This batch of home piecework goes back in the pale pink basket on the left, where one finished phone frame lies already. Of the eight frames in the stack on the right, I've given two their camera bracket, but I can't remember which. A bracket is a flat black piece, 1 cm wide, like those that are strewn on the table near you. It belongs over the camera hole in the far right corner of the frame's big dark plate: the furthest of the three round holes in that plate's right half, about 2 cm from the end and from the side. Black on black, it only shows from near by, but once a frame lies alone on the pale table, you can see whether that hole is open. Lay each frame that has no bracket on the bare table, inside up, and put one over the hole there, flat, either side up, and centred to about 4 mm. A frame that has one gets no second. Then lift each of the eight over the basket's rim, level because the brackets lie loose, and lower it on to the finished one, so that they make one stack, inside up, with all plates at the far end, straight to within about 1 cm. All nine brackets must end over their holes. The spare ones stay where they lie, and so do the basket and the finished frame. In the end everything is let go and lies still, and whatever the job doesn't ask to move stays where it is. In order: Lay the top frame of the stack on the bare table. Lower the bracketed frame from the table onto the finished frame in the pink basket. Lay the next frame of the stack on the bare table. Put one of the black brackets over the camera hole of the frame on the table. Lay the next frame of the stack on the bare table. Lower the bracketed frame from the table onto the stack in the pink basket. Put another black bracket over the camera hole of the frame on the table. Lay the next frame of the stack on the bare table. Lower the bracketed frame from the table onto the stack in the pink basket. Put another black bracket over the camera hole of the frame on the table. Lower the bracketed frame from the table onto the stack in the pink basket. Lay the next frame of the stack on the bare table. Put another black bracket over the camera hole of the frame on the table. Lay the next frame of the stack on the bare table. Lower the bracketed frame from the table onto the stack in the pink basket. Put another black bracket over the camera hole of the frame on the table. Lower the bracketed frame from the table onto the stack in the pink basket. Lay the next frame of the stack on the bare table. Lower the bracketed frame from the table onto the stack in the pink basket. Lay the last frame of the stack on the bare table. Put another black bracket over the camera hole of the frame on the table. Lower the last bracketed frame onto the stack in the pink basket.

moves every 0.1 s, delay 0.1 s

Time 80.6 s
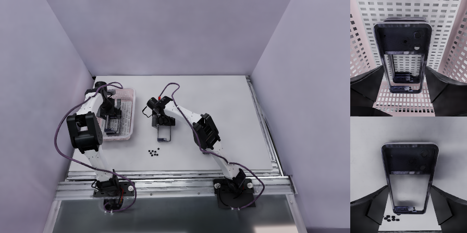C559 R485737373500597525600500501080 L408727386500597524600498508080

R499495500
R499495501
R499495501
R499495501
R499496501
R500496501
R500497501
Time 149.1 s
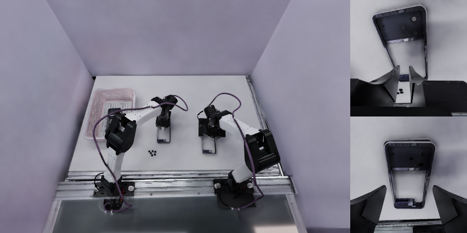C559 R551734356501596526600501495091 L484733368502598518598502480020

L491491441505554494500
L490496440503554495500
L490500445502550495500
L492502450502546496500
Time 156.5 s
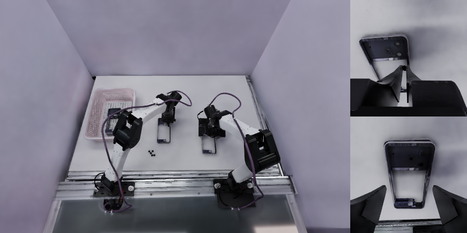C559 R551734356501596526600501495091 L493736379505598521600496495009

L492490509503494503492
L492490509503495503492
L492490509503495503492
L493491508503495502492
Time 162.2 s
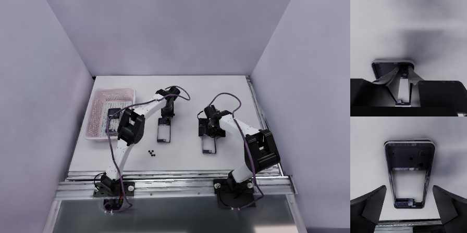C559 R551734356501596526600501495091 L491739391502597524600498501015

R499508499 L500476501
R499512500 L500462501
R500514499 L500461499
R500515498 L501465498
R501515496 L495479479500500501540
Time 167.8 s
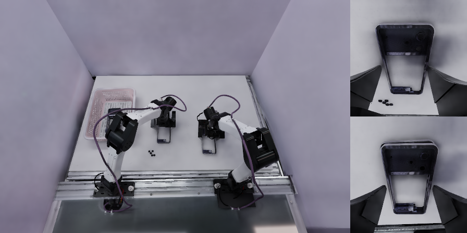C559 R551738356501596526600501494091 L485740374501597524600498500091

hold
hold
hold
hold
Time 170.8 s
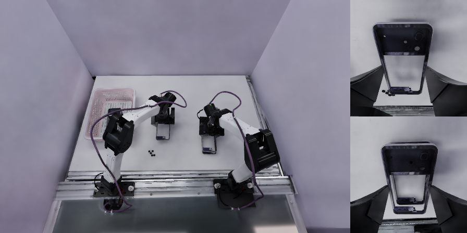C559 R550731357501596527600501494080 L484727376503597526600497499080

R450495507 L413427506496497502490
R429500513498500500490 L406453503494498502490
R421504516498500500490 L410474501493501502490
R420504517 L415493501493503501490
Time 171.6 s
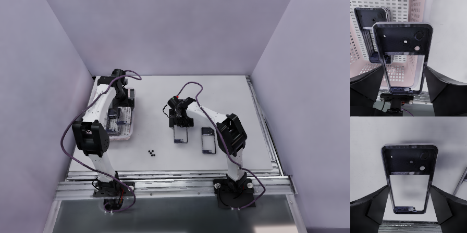C559 R509728368496596528600503502080 L432703384496596528599501511080

R439519510497502497490 L440552510498505497490
R463521503496502496490 L465554512499506496490
R482521499496502496490 L484549514499506496490
R499515495496503495490 L498534515500505496490
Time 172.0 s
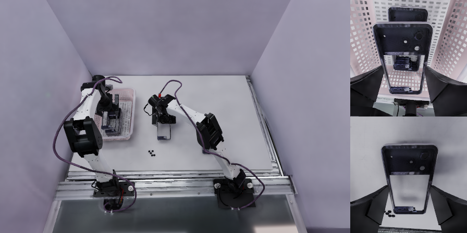C559 R484731374494596529600505504080 L409712382495597524599502512080

R503507496498502497490 L504524513500504496490
R502504498499502498490 L506518509499503496490
R503504499 L506517507498502496490
R503504499 L506517504497502495490
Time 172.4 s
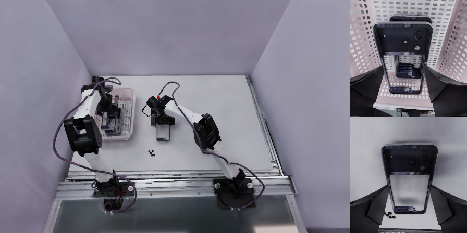C559 R483734373497596526600502503080 L407717385495596526600502509080

R503504499 L506517503497501495490
R502504499 L506516502497501496490
R501504499 L505511502498501497490
R501504499 L503504501
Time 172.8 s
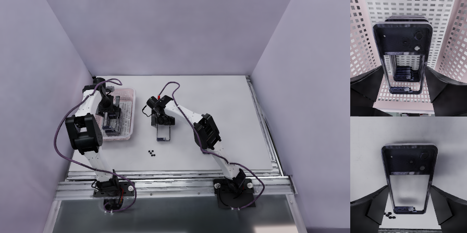C559 R484734373498596526600502502080 L408720386498597524600500508080

R501503500
R501502500
hold
hold
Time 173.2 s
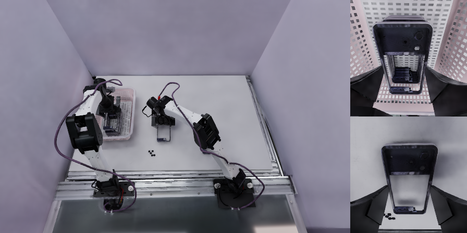C559 R484735373499597526600501502080 L409721386500597524600498508080

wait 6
R500501500 L499501500
R499503500 L499504500
R499509500 L499513500
R499514500501500500490 L499521500499500500490
R500516501 L499523499
R501516500 L499519501
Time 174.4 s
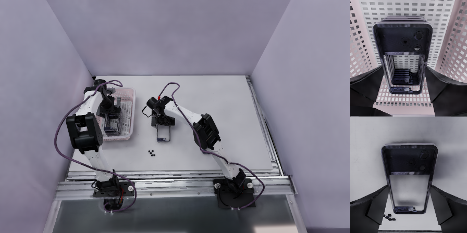C559 R484737373499597526600501502080 L409724385500597524600498508080

R499509501 L500514502
R499506501 L500510501
R499505500 L500508500
R500504500 L500508499
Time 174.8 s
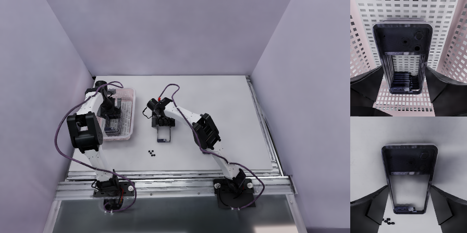C559 R484739373499596526600501502080 L409726386500597524600498508080

R500504499 L500508498
R500504499 L500507498
R501504499500501500514 L499505498499500500514
R500502499500500500512 L500502499499500500512
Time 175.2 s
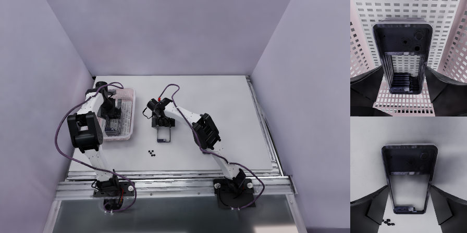C559 R484739373499596526600501502080 L409728386500597523600498508080

R500500500500500500511 L500500500500500500511
R499498500
R499498500
R499498500
hold
R499498500
R499498500
R499492500 L500495500
R499485500 L500489500
R499469500 L500467500
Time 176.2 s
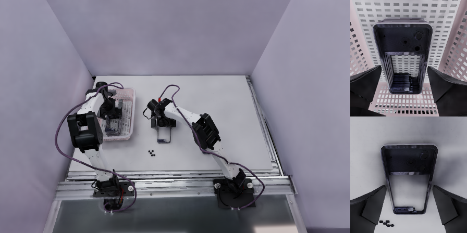C559 R484740373499597526600500501091 L409728386500597523600498508091

R499455500 L501444500
R503461499 L515428499
R509476495 L529425494
R531495486496501496500 L556447482
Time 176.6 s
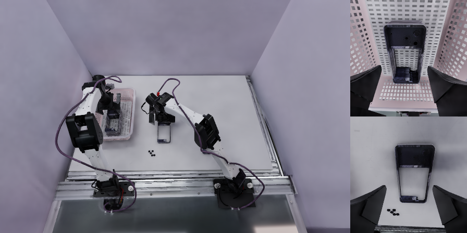C559 R482728375496596529600504501091 L409715389500597526600498507091

R547498483497501497500 L576463475496499499500
R568496479 L586476473497497500500
R575483488503502504500 L587479475500495500500
R578479495506502507500 L583480477502494500500
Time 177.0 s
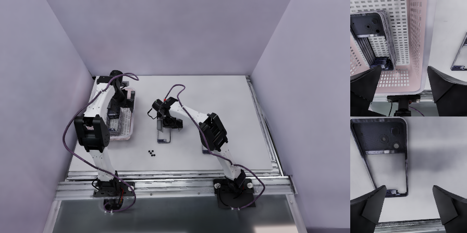C559 R495733366505598521600494501091 L430709386502598521600497501091

R577483495506502507500 L580481479503493500500
R577491490505500506500 L579486480503493500500
R577498486503499505500 L580489484504494500500
R575500485502498504500 L576509489504494500500
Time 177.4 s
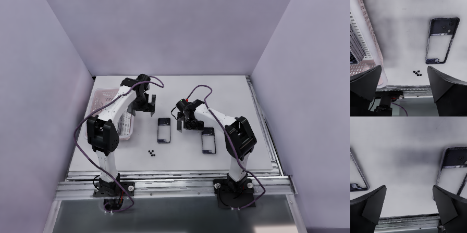C559 R526728361505597525600497494091 L462707378503598521600497498091

R572500486502498504500 L570531491502494501500
R552509490501496504500 L547552495501493501500
R535518492501495504500 L529564501503493501500
R514525497500494504500 L511562505503493500500
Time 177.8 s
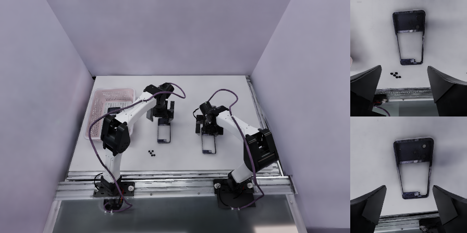C559 R549728356505596526599497490091 L483717373503598520600498496091

R503527499500495504500 L504553512506494499500
R498518503501496504500 L505532516507495498500
R497512504501497504500 L505518516507496498500
R497509502500498503500 L504505514507496498500
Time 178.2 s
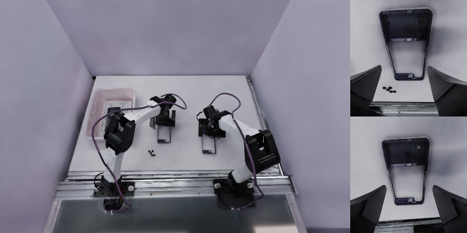C559 R551734356504596527600498493091 L485734371501598519600499498091

R498508500499498503500 L501501510505496499500
R499508498498498502500 L498500506503497501500
R500508497497498502500 L498498505503497501500
R500508496497498502500 L498498505503497501500
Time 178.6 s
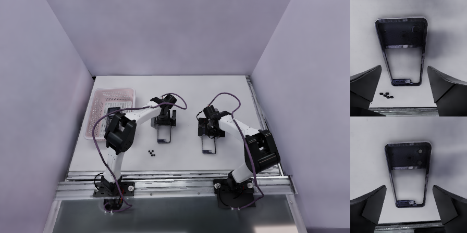C559 R551734357503596529600499494091 L486735373503598522600497499091

R500507496497499502500 L498498504502497501500
R500504497 L498498503502497501500
L498498502
L499498501
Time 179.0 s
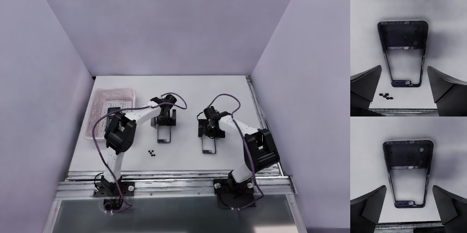C559 R551736356501596527600501495091 L485735374502597523600498501091

L499498501
hold
hold
hold
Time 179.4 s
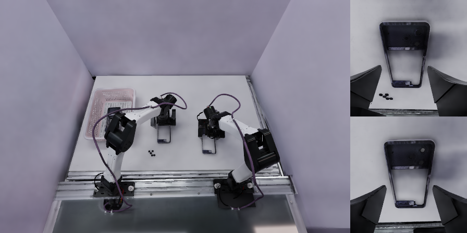C559 R551736356500596527600501495091 L485735375501597524600498502091

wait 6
R500501501500499500500 L500500500
R500503503500498500500 L499502500
R500507503 L499508500
R499512502 L499514500
R499512502 L499515500
R499510501 L499513500
R498505502 L500510501
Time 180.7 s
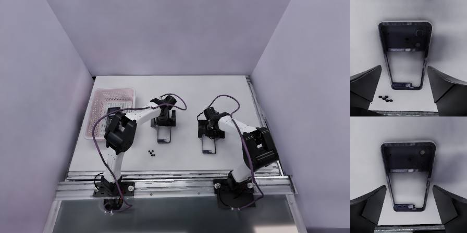C559 R551739356501597526600501496091 L485737374501597524600498502091

R498502503 L500508501
R498501502 L500507500
R499502501 L499507500
R499502500 L499507500
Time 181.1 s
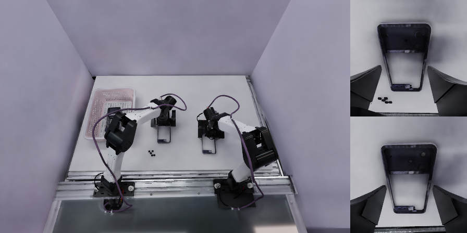C559 R551740356500596527600501496091 L485737375502597525600498502091

L499507499
L498507499
L498506499
L499505499
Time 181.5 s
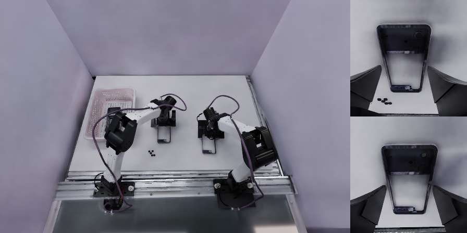C559 R551740356500596527600501496091 L485738375502597525600498502091

L499502499
L501500499
hold
hold
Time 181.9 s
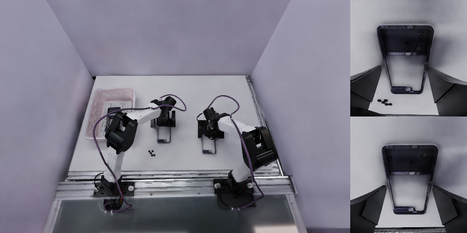C559 R551740356500596527600501497091 L485739375501597524600498502091

R500500500500500500493 L501499500500500500493
R500499500500500500493 L501499500500500500493
R500500500500500500494 L501499500500500500494
hold
hold
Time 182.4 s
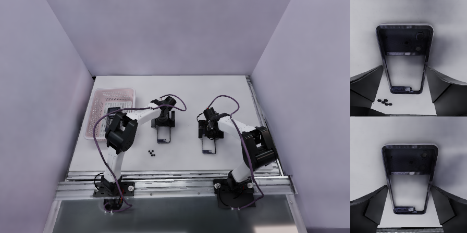C559 R551740356500596527600501497085 L485739375501597524600498502085

hold
R500500500500500499494 L501499500500500500494
R500499500500500500494 L501499500500500500494
R500499500500500500495 L500499500500500500495
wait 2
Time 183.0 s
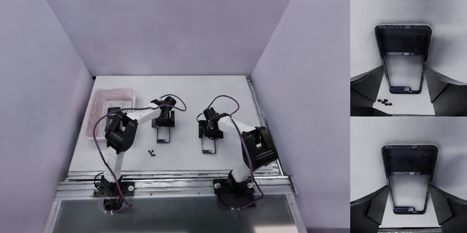C559 R551740356500596527600501497081 L485739375501597524600498502081

hold
R500499500500500500486 L501499500500500500486
R500499500500500500486 L501499500500500500486
R500499500500500500486 L500499500500500500487
hold
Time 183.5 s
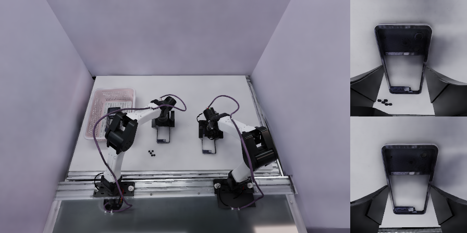C559 R551740356500596527600501497080 L485739375501597524600498502080

hold
R500496500 L500495500
R500492500 L500490500
R500482500 L498470500
R500471500 L497450502
R494468503 L479429505
R488468507 L459415506
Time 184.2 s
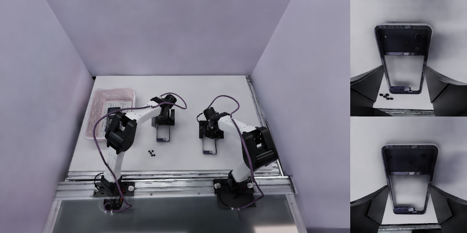C559 R551739355501597524600500497080 L485736375500597523600499502080

R466476512 L430413506501498499490
R447485514 L413413507
R426490520501500500490 L406434505
R417495523 L408456503500502500490
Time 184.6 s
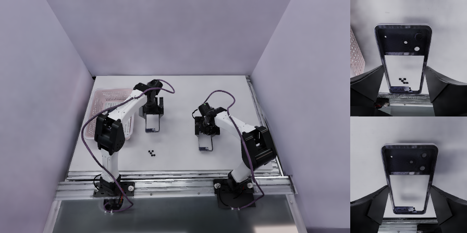C559 R541732358498597525600502500080 L466712381500597524600498508080

R417496524501503499490 L411478501499504500490
R417494524502504499490 L415488502499505500490
R418494523503504499490 L416498504500505500490
R419495522502504499490 L416504505501505500490
